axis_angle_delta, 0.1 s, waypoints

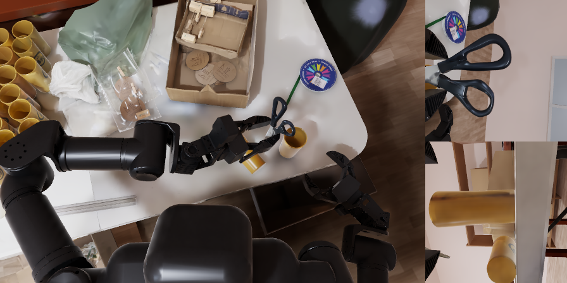R 322 -314 97, 77 64 1, -64 77 0, 94. L 364 -176 252, 36 -88 -30, -92 -39 3, 38. Camera 59 -22 1138, 30 -1 -95, -3 -100 0

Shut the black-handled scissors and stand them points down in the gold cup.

right position: 0.0 0.0 -0.1; rotation: -0.75 -0.06 -0.66 0.9; gripper: 9.4
left position: 0.4 -4.0 1.0; rotation: -0.89 -0.44 -0.12 10.4; gripper: 0.0
